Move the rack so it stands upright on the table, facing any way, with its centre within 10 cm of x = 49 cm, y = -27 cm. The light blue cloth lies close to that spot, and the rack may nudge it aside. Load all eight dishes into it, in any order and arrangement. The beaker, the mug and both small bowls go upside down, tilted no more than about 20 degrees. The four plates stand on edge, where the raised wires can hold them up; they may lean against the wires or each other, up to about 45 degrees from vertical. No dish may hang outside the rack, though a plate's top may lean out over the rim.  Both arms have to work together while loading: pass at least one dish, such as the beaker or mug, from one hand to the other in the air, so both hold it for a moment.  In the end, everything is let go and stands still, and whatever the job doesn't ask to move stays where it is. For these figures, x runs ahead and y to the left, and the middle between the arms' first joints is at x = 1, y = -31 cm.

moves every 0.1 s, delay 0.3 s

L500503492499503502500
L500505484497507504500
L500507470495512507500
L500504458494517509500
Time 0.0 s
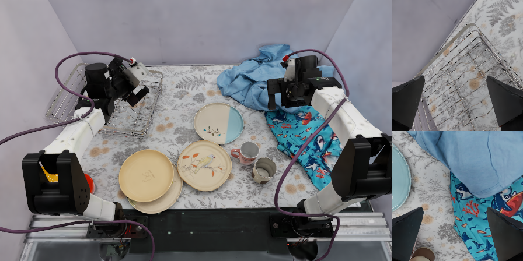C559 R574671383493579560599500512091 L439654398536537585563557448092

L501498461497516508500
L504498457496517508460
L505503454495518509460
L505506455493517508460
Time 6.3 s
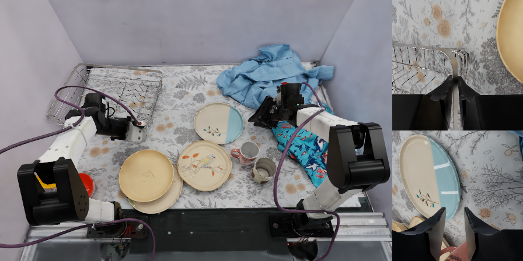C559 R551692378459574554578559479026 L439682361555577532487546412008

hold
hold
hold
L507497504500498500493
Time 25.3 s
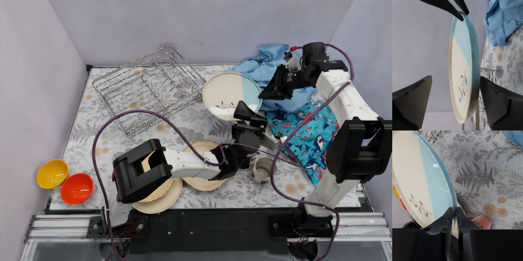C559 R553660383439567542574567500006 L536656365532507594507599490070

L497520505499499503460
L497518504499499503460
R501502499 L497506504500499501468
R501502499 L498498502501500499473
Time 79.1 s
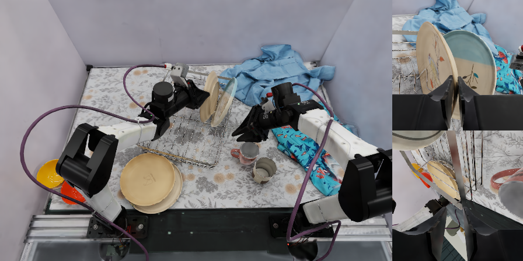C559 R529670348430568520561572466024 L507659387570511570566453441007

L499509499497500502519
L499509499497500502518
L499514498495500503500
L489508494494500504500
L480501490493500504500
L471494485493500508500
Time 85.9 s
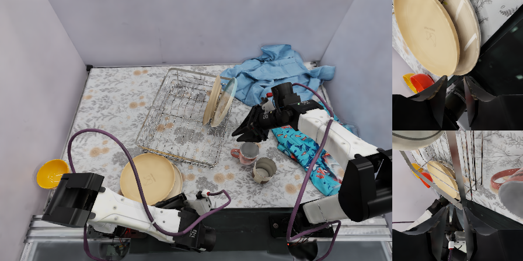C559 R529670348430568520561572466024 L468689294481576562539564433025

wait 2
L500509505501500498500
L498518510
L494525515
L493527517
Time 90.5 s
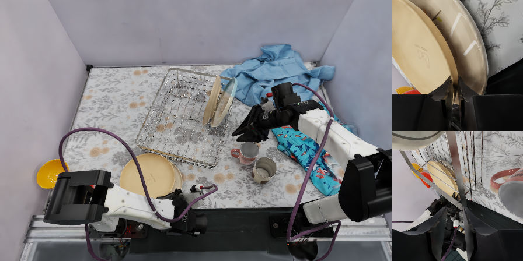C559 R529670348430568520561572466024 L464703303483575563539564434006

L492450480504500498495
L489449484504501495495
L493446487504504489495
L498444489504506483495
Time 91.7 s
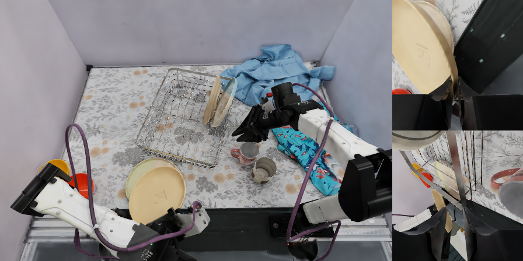C559 R529670348430568520561572466024 L478671280526579556553537424006

L529429535510506477495
L523438532510505480495
L524430541509505476495
L521430549509506475495
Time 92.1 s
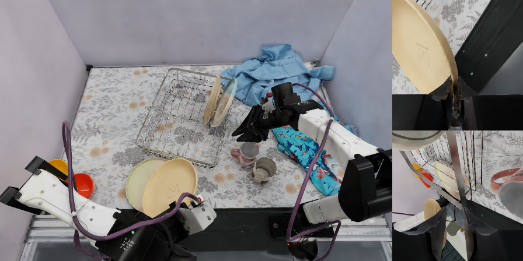C559 R529670348430568520561572466024 L486659283540573555554530421006

L518441542507505478495
L513447540506506479495
L512455532506509481495
L514460536504510480495
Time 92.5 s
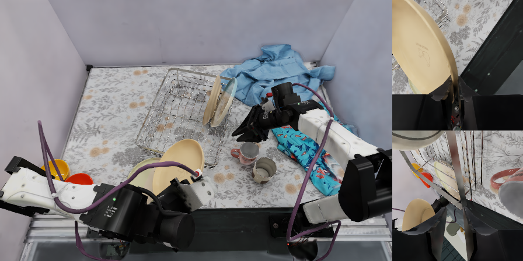C559 R529670348430568520561572466024 L490648294550565557558524422006

L513462532504508482495
L514460530505510480495
L517458530505511477495
L518458536505512474495
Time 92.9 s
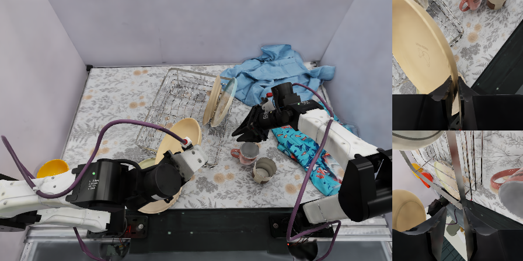C559 R529670348430568520561572466024 L489643308555561558560519423006

L516456531507510476495
L520453530509512474495
L524451531511514473495
L525451539512514471495
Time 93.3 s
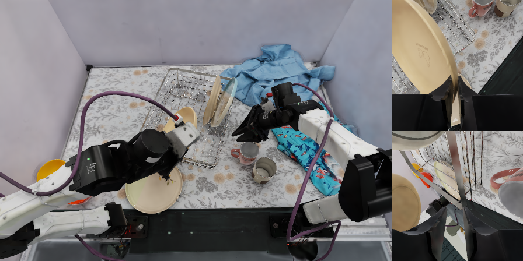C559 R529670348430568520561572466024 L486644322557560555564510423006

L522450535514511474495
L526450535515513474495
L527449536516514473495
L527448542516514471495
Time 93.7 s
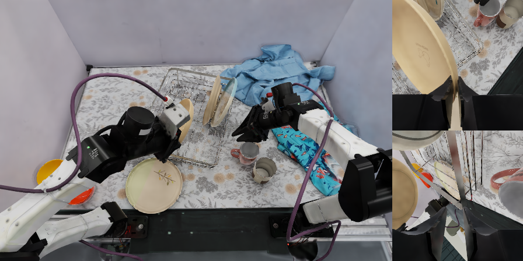C559 R529670348430568520561572466024 L485646331564557552564500423006

L523448538518511475495
L525447537519512475495
L528446537519513474495
L528447543518513472495
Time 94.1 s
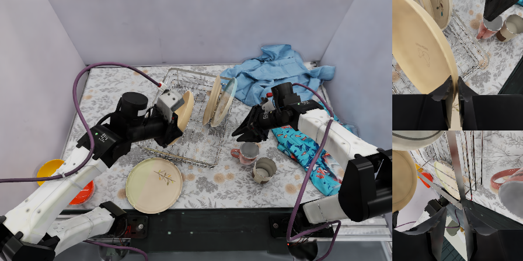C559 R529670348430568520561572466024 L486649344571550549563487423006

L523448538518510475495
L524449536517511475495
L527447534517512474495
L528446537517513473495
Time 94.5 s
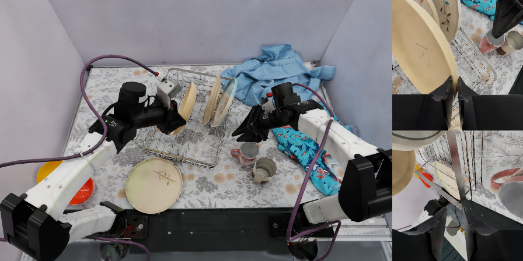C559 R529670348430568520561572466024 L488651354577543547559478422006

L525447534517511476496
L521453529514510479496
L521460523511510483495
L521469519508511485495
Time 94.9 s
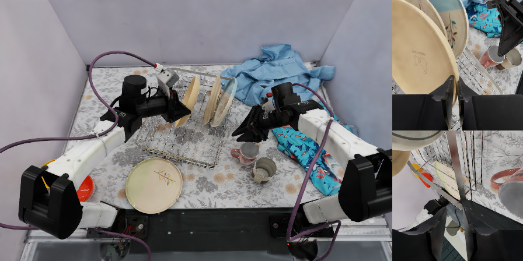C559 R529670348430568520561572466024 L492651366585528545552468421006

L520471512506511487500
L517472506504510488500
L515474502502510489500
L514475499501510490497
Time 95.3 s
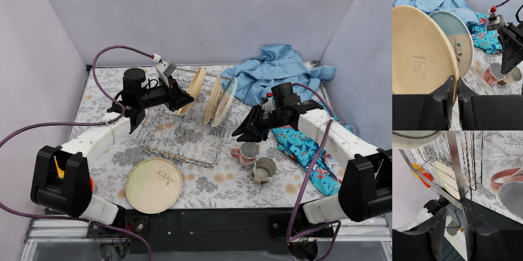C559 R529670348430568520561572466024 L495649374588518544548468418005

L514476499501510491497
L514477498500510491497
L514478497500509492497
L512478495501509493497
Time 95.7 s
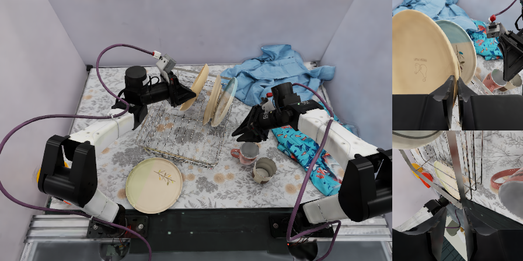C559 R529670348430568520561572466024 L496649379590512543544465417004

L511479492501508494497
L510479492501508495497
L511479492502508495497
L511479491502508496497
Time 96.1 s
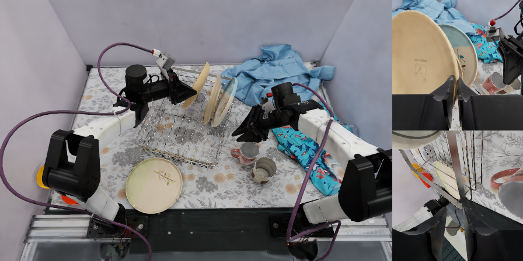C559 R529670348430568520561572466024 L496649381590510542542463417004

L511479491502508496497
L511480491502508496497
L510482490503507497497
L508485491503506497497
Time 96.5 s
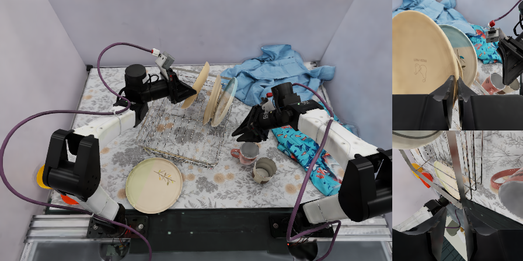C559 R529670348430568520561572466024 L496648381591509541542462418004

L505487494504503498497
L500487501507500499497
L497488505507498499497
L497489505506497499497
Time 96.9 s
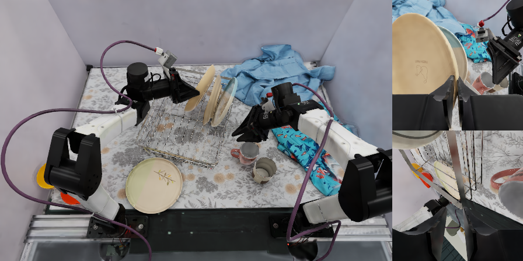C559 R529670348430568520561572466024 L499647378594508534534458416004

L497489505506497499497
L497489505506497499497
L497489505506497500497
L497490504505498500497
L497491504505498500497
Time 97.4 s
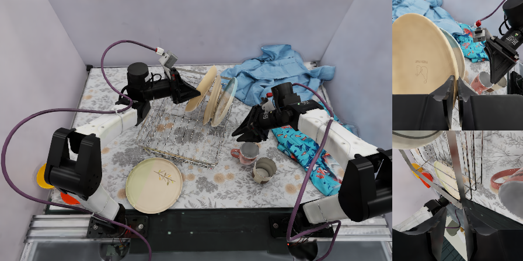C559 R529670348430568520561572466024 L500646378594508533533458416004

L498492503504498500497
L499494502504498500497
L499495501503499500497
L499496500
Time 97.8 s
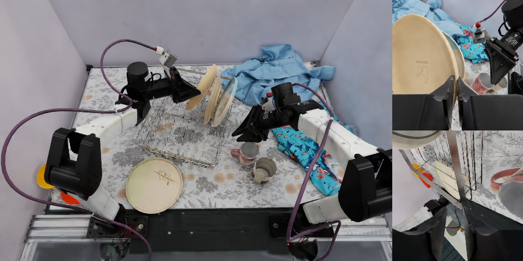C559 R529670348430568520561572466024 L500645378594507533533459415004

L499498500
hold
hold
hold
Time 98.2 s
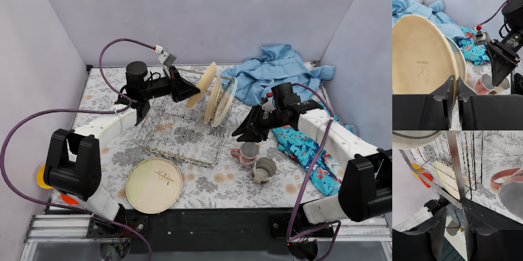C559 R529670348430568520561572466024 L499644378594506535534462414004

hold
L500499502497498498497
L500496505494496496497
L500491509490492492497
L500488513486489489497
L500485515483486486497
L499484517481485485497
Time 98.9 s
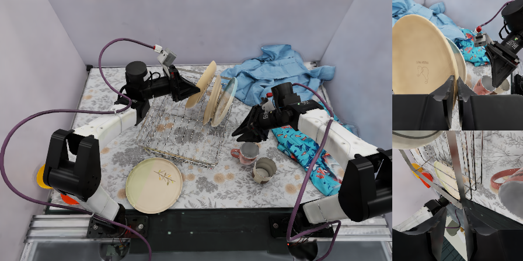C559 R529670348430568520561572466024 L499643379593505537536460416004

L500483518480484484497
L501482518480484483497
L502485513485488487497
L501489509490492490497
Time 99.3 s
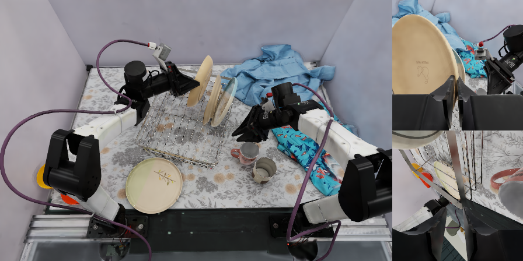C559 R529670348430568520561572466024 L499639384587501549541445427004

L509497503494495493497
L519503498496497495497
L518510497497498495497
L513518497496500495497
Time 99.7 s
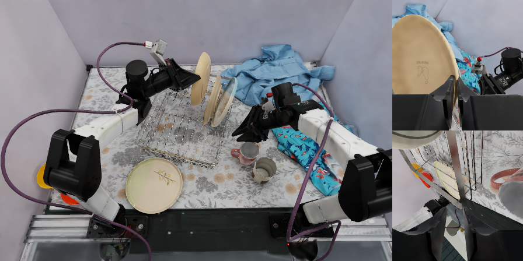C559 R529670348430568520561572466024 L499636387582499557543435437004

L501527503495499495497
L495537506493498495497
L492543508491498495497
L491546509490498496497
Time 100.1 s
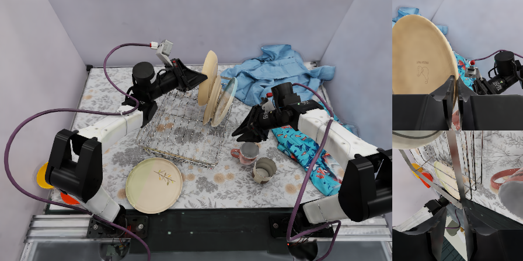C559 R529670348430568520561572466024 L504634384583495555539436435004

L490545508491499496497
L490542506492499495497
L491540504493500495497
L492541503492500495497
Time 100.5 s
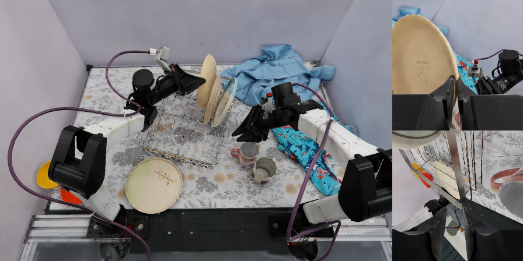C559 R529670348430568520561572466024 L503640385582493557538433436004

L491542503492501496497
L492541502492501496497
L494535500492501497497
L494533499493501497497
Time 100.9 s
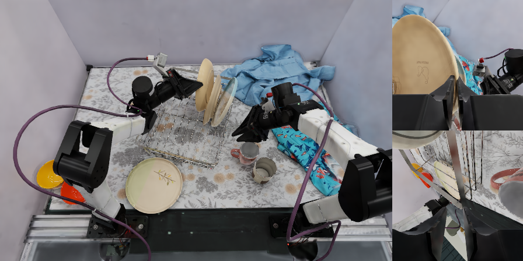C559 R529670348430568520561572466024 L500646387581490558536431437004

L494532499493501497497
L494532499493501497497
L494534499491500497497
L494535499491500498497
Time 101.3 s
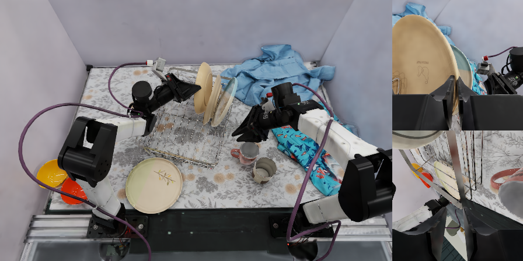C559 R529670348430568520561572466024 L499650387581489557535430437004

L494534499491500498497
L494534499491500498497
L495533499491500498497
L496531498491500498497
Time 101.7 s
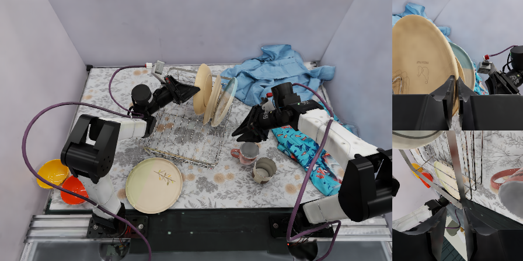C559 R529670348430568520561572466024 L498653388581487557533430437004

L496528498491500499497
L496526497491500499497
L497526497491501499497
L497526497490501499497
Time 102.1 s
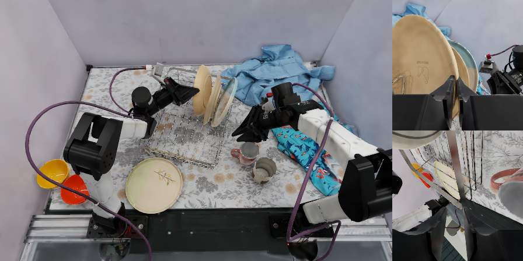C559 R529670348430568520561572466024 L498655388581486557532430436004

L497525498491500500497
L498518499493500500497
L500508499496500500497
hold
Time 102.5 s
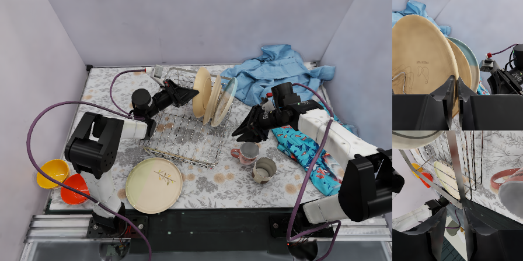C559 R529670348430568520561572466024 L497658388581487557532428439004

hold
hold
L500503500499500500519
L500505500498500500519
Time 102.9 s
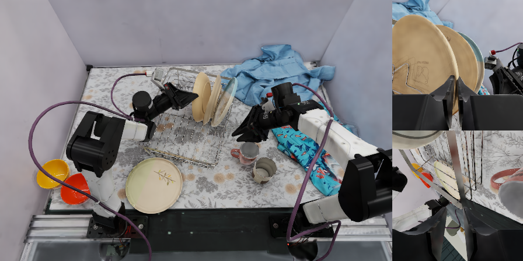C559 R529670348430568520561572466024 L497661387581489558532425442004

L500505500498500501517
L500511500496500502500
L488510499494500503500
L476506497494500503500
L464502494492500506500
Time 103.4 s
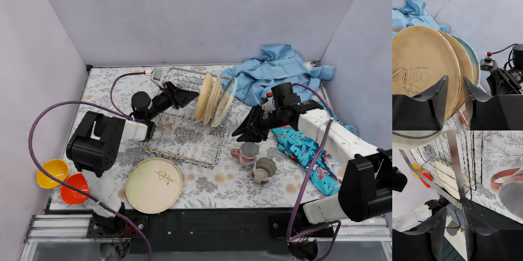C559 R529670348430568520561572466024 L497658387581485557530427439022

L458499490491500508500
L469501488490501508500
L471511482487501513500
L470525479482501517500
